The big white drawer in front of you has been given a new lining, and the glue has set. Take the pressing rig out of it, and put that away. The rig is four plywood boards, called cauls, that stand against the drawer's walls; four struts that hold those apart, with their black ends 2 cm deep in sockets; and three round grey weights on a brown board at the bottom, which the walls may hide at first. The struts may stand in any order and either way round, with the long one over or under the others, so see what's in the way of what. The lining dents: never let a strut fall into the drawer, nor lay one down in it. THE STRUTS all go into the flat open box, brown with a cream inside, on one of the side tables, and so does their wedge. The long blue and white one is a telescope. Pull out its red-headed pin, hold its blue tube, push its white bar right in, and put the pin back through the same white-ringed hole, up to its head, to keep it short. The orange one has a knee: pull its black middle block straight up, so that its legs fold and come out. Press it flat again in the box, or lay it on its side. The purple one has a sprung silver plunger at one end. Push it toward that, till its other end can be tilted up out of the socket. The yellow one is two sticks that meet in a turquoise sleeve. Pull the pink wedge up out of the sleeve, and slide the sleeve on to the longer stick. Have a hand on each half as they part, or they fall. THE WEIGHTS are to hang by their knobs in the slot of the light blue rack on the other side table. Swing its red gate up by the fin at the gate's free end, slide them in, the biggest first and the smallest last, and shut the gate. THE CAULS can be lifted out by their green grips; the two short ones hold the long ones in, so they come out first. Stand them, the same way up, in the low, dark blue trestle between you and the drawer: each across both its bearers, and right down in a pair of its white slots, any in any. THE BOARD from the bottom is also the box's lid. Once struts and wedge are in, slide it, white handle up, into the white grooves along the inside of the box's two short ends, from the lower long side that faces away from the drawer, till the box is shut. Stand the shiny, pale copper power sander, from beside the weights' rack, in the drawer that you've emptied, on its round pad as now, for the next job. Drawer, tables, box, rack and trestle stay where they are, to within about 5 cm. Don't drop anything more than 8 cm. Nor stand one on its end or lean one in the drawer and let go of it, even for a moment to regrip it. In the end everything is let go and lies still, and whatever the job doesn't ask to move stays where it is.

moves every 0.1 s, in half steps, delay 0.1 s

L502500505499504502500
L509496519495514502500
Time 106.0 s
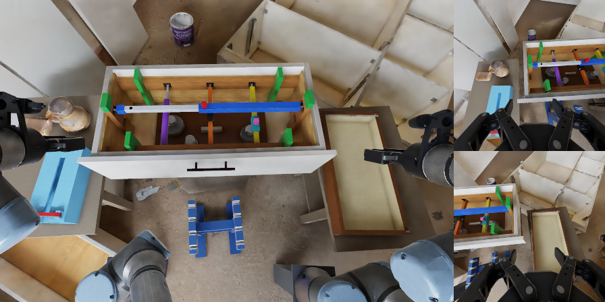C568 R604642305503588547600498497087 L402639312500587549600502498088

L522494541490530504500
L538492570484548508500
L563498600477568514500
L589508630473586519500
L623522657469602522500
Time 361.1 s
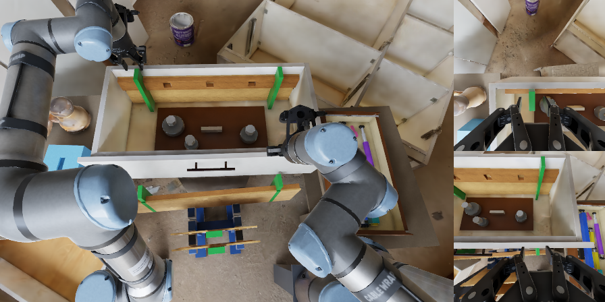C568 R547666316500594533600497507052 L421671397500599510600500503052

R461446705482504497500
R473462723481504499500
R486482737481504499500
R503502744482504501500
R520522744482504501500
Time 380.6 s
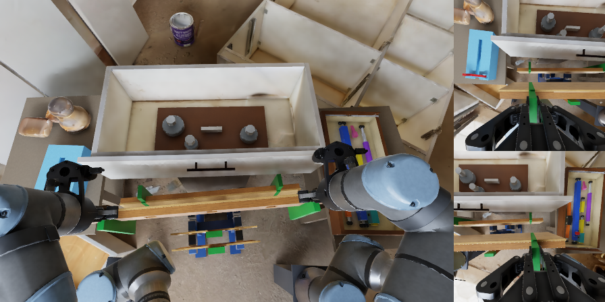C568 R560656278499599511600500508017 L427656266499600510600500509018

R502550501 L500548500
R502542501 L500540500
R502542501 L500542500
R502544501 L500542500
R501546503 L500544500
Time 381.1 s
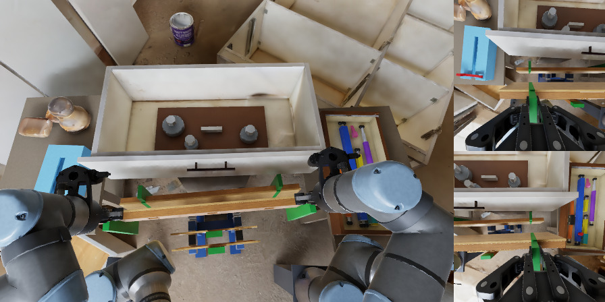C568 R560662278499599511600500508017 L427662266499600510600500509018

R501548503 L500546500
R501550503 L500548500
R502550501 L500548500
R502550501 L500548500
R502542501 L500540500
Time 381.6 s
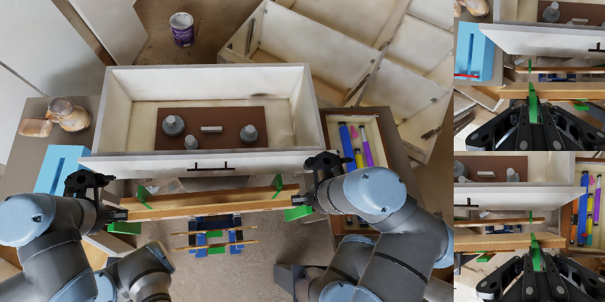C568 R560670278499599511600500508017 L427670266499600510600500509018

R502542501 L500542500
R502542501 L500542500
R502546501 L500544500
R502548501 L500546500
R502550501 L500548500
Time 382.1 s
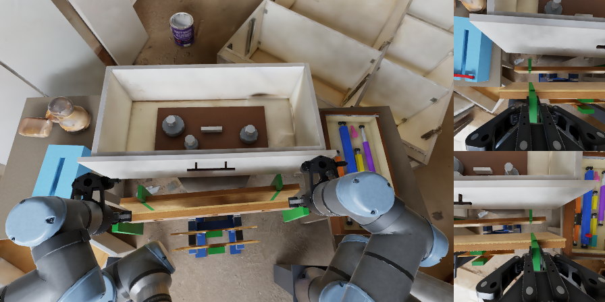C568 R560677278499599511600500508017 L427676266499600510600500509018

R502550501 L500548500
R502550501 L500548500
R502542501 L500540500
R502542501 L500540500
R502544501 L500542500
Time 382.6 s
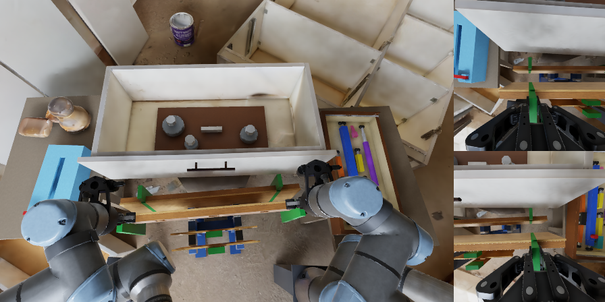C568 R560683278499599511600500508017 L427683266499600510600500509018

R502546501 L500544500
R501548503 L500546500
R501550503 L500548500
R501550503 L500548500
R502548501 L500548500
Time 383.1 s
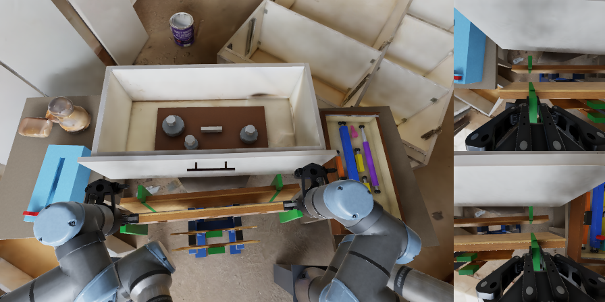C568 R560690278499599511600500508017 L427690266499600510600500509018

R502542501 L500542500
R502540501 L500538500
R502536501 L500534500
R502534501 L500532500
R502532501 L500530500
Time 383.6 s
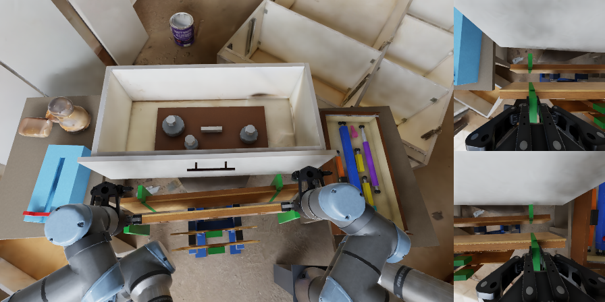C568 R560696278499599511600500508017 L427696266499600510600500509018

R502530501 L500528500
R502528501 L500526500
R502526501 L500524500
R502522501 L500520500
R502520501 L500518500
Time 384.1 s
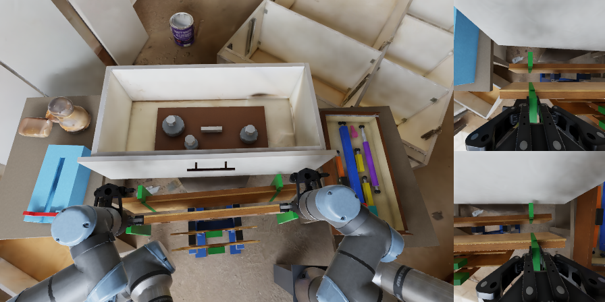C568 R560701278499599511600500508017 L427701266499600510600500509018

R502518501 L500516500
R502516501 L499514502
R502516501 L499514502
R502514501 L499512502
R502514501 L500510500
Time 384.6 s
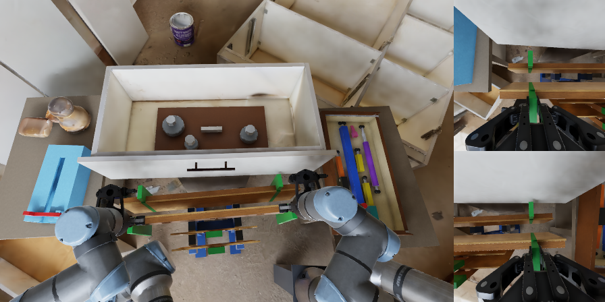C568 R560704278499599511600500508017 L427704266499600510600500509018

R502512501 L500510500
R502512501 L500508500
R502510501 L500508500
R502510501 L500508500
R502510501 L500508500
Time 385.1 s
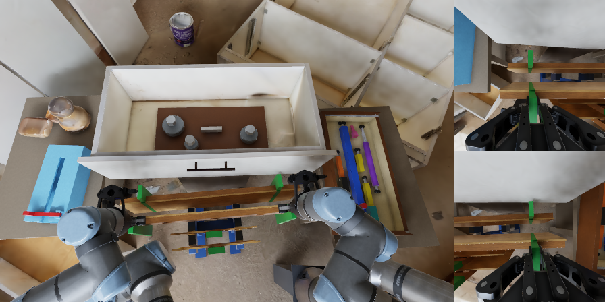C568 R560705278499599511600500508017 L427705266499600510600500509018

R502510501 L500508500
R502510501 L500508500
R502510501 L500506500
R501508503 L500506500
R499508502 L500506500
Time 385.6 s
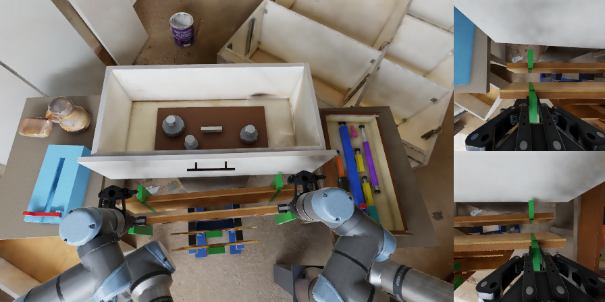C568 R560707278499599511600500508017 L427707266499600510600500509018

R501506503 L499506502
R502506501
R502504501
hold
hold
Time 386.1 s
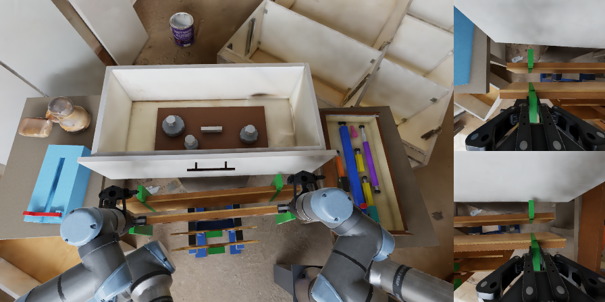C568 R560707278499599511600500508017 L427707266499599510600500509018

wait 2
R502506501 L500504500
R502510501 L501510498
R502514501 L501514498
R502516501 L501518498
R502518501 L500520500
R500520500 L500522500
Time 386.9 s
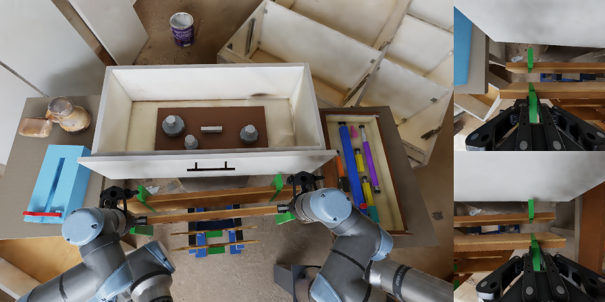C568 R561709278499599511600500508017 L427709266499600510600500509018

R500522500 L500522500
R500522500 L500522500
R500522500 L500522500
R500522500 L498522499
R500522500 L498522499
